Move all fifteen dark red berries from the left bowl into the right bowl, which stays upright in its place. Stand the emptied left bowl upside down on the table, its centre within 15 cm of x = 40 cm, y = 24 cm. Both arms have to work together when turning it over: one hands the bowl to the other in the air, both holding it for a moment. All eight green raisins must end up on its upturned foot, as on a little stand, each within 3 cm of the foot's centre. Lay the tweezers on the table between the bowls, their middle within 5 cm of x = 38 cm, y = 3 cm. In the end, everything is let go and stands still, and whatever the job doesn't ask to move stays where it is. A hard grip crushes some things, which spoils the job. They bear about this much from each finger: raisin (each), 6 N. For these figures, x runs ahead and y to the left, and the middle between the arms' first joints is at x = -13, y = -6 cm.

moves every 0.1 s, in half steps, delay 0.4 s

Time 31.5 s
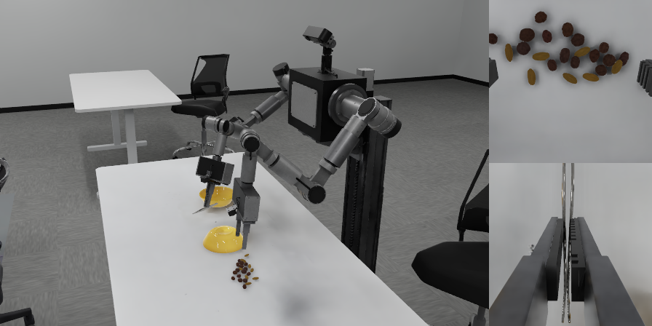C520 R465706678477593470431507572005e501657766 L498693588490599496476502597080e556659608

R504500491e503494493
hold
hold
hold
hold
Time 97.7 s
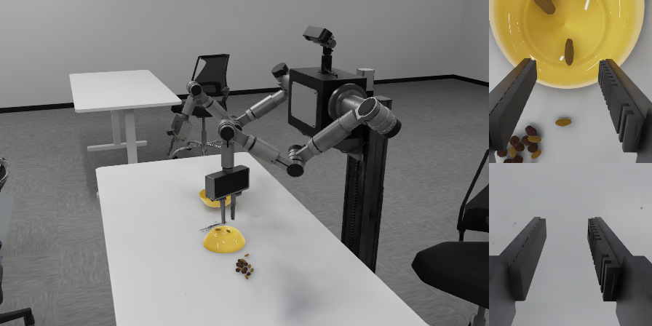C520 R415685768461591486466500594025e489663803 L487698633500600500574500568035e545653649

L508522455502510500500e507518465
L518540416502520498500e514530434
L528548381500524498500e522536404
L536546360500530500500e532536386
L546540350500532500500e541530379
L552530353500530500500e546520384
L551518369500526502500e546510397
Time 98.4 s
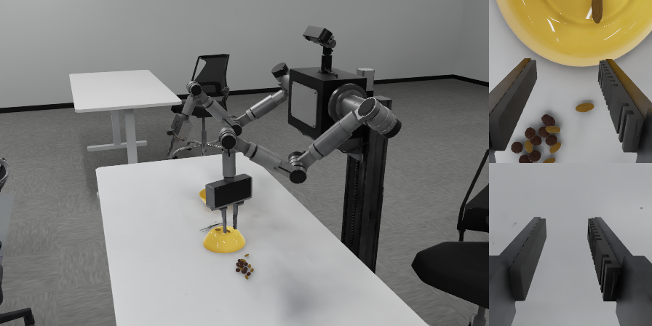C520 R415685768461591486466500594025e489663803 L488702624500600501579499562035e546656643

L541508398498520502500e539504420
L526502438498512500500e525500452
L510500478e510498481
L501500496
hold
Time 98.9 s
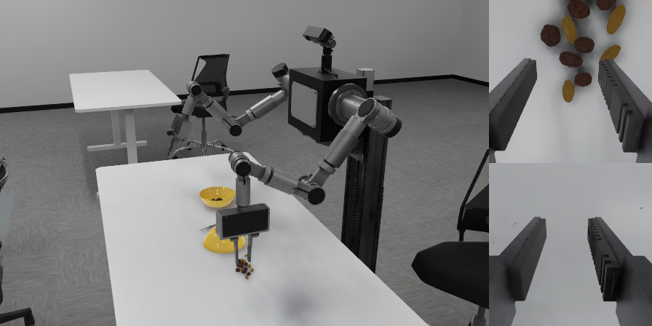C520 R415685768461591486466500594025e489663803 L501711585500600500593500536035e557662613

hold
hold
L500512500500498502484
L500524498500494502484
L505528497500490500491
L503520496500492498500
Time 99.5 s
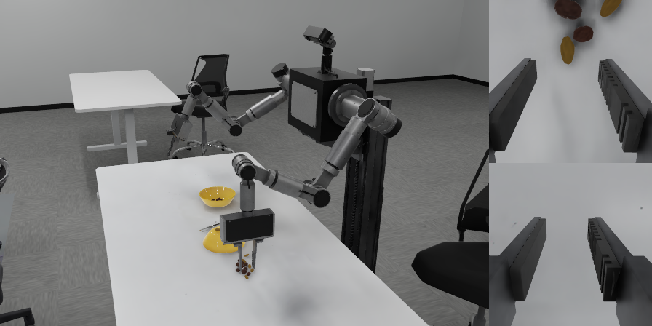C520 R415685768461591486466500594025e489663803 L503711580500600500595500532035e560663607

L502518500
L500518500
L500516500
L500516500
L500512498
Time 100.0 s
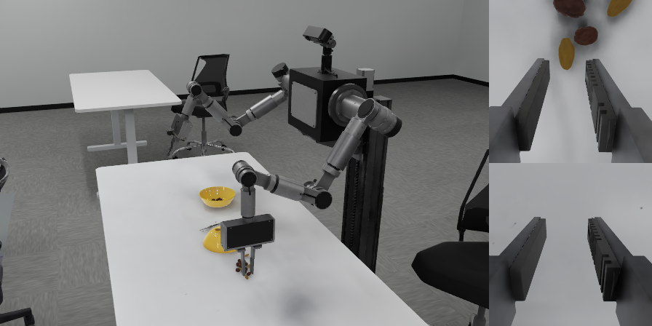C520 R415685768461591486466500594025e489663803 L503716579500600500593500537021e561664608

L500508498
L500504500500500500488
L500500500500500500488
L500500498500500500494
hold
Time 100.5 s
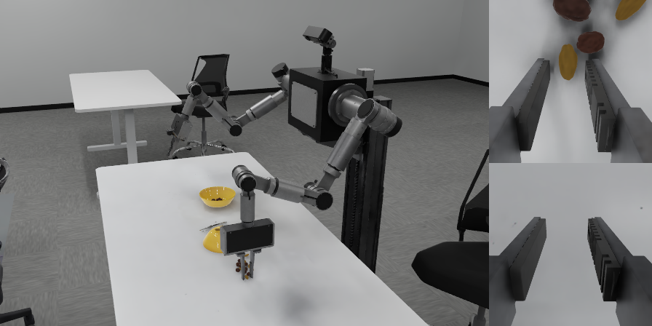C520 R415685768461591486466500594025e489663803 L503720579500600500593500537020e562665608

hold
hold
L500488500
L500476500
L500458500
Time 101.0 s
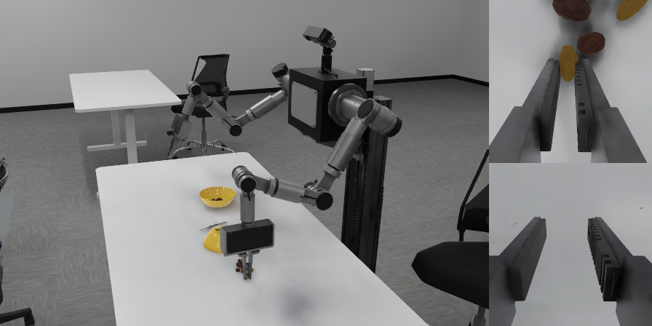C520 R415685768461591486466500594025e489663803 L503720579500600500593500537009e562665608

L500446500
L498466500
L500492500
hold
hold
hold
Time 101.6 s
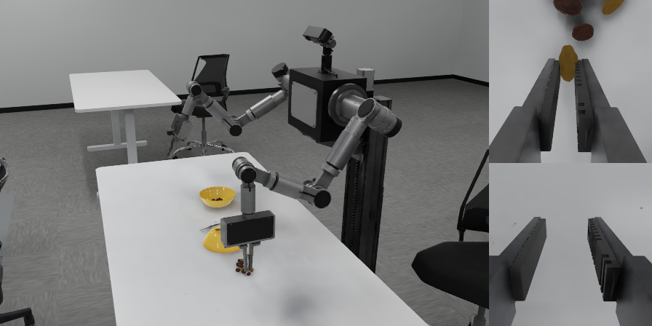C520 R415685768461591486466500594025e489663803 L504712579500600500593500537009e560663608

L484498532502508500500e489498514
L447490608504524499500e465490548
L414474687502542498500e441478587
L406452729500552500500e433466610
L426442712499550504500e442460603
L457454634497532504500e467470567
L484480554498512502500e485486528
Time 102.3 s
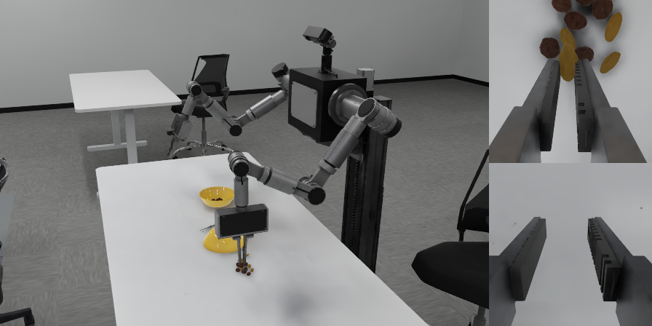C520 R415685768461591486466500594025e489663803 L496711595501600502597499525009e555661614

L497496507
hold
hold
hold
L500508498
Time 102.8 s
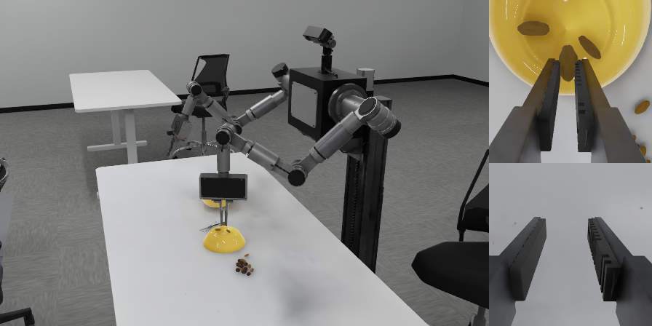C520 R415685768461591486466500594025e489663803 L483701632499600501600501496009e545655632

L499514496
L499516494
L499516496
L499514496
L498508498
L500508500
L500508500
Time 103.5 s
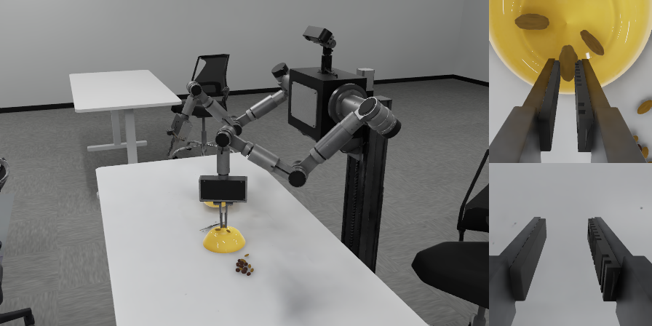C520 R415685768461591486466500594025e489663803 L483703631499600500600501496009e545655632

L500504498500500500506
L500502498500500500506
hold
hold
hold
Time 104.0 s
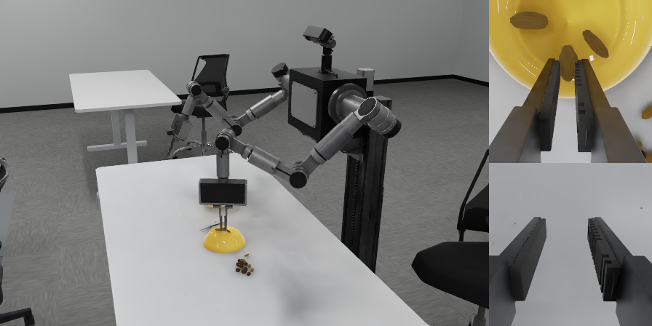C520 R415685768461591486466500594025e489663803 L482705630499600500600501497010e546656631

hold
L500488500
L500476500
L500476500500500500522
L500480500500500500522
L500488502500500500513
hold
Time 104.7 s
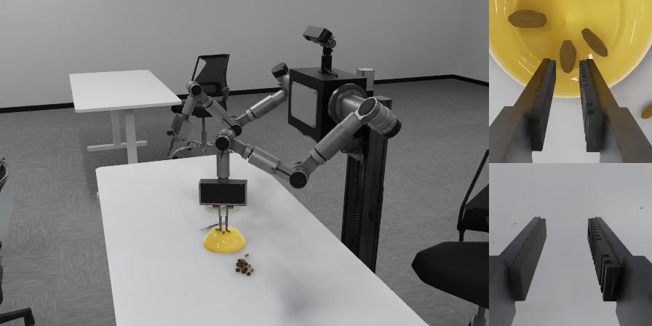C520 R415685768461591486466500594025e489663803 L483705630500600500600500497014e546656631

hold
hold
L522516459502496500500e517520483
L576550366504484499500e558560450
L635568291500472498500e593582426
